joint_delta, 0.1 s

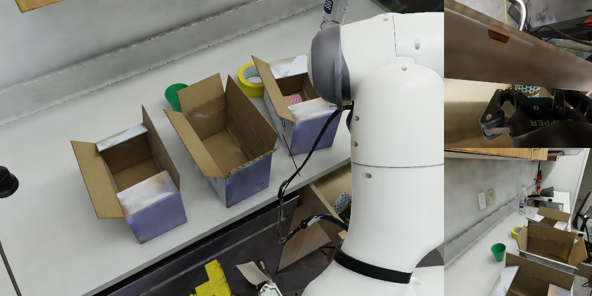R joints -6 46 -20 -129 76 145 -131, 366 -182 63, 5 33 -94, -60 77 23, 78. Camera -76 219 1060, 59 -7 -81, -17 -98 -4

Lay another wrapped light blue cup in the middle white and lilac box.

R502513501509510517490499
